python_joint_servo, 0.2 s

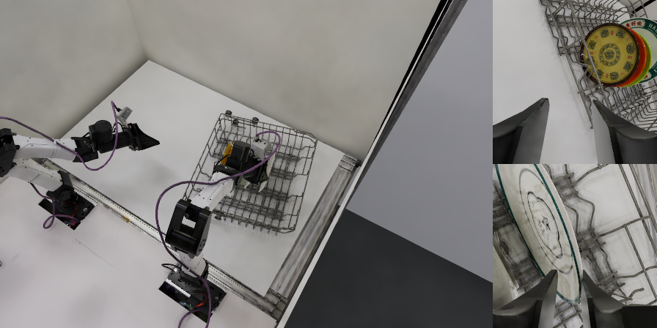R joints 9 94 65 -14 25 0, 434 -317 144, 73 -32 -61, -18 -94 29, 21. L joints -28 68 28 26 -2 -45, 325 108 177, 87 -44 -24, -17 -72 68, 41. Camera -151 -598 1257, 45 28 -85, 53 -85 0
right.servo_j([0.150, 1.636, 1.138, -0.240, 0.442, -0.008])
right.gripper.move(0.021)
left.servo_j([-0.496, 1.191, 0.495, 0.456, -0.029, -0.782])
left.gripper.move(0.041)

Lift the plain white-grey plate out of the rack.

right.servo_j([0.137, 1.636, 1.141, -0.236, 0.444, -0.005])
right.gripper.move(0.020)
left.gripper.move(0.040)
